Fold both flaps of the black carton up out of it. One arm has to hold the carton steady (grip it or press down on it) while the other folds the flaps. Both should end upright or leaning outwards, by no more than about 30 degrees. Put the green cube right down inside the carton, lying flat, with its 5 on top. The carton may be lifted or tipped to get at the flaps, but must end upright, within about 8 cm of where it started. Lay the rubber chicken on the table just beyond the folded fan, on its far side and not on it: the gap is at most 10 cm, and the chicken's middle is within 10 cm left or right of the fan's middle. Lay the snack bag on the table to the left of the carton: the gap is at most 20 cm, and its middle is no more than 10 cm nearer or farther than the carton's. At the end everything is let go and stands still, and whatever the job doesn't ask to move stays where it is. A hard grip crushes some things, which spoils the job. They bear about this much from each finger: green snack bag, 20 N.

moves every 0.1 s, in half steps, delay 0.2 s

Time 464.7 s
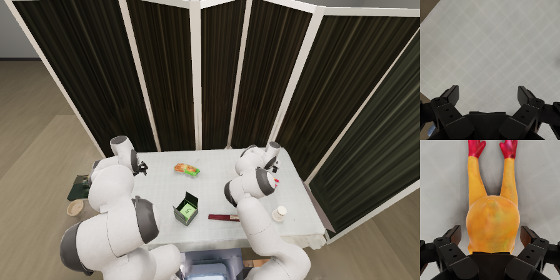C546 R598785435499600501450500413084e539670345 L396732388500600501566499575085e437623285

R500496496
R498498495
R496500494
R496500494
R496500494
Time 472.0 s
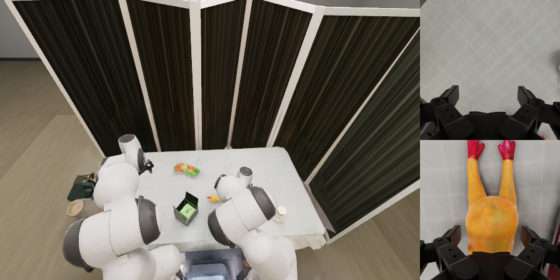C546 R547784386500600500498500400085e522642305 L407733394500600502564499577085e438623288

L547530565496488498500
L550528569498486499500
L560530576498484499500
R499472497 L571532581498484499500
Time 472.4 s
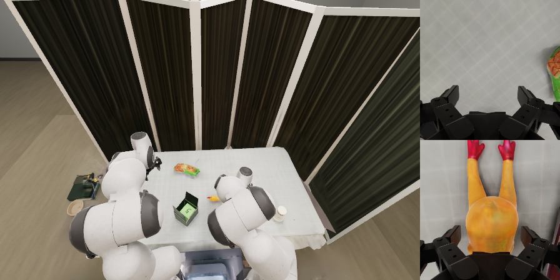C546 R547784386500600500498500400085e522642305 L416736401500600501560499580085e438624294

R499442497 L577536583498486499500
R499416497 L574540584498486499500
R491428487 L549532566497488501500
R484426477495504506500 L546534567497488501500
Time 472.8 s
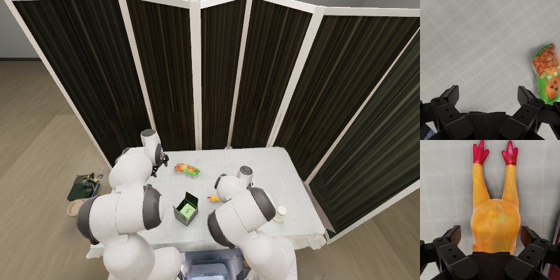C546 R550779388503600502499502400085e523640303 L427739410501600501555498584085e437626301

R486426467492504507500 L548534568498488504500
R493416466492504507500 L557538574498488504500
R493410466492504507500 L565542580498488504500
R493412466491504509500 L568546583498488505500
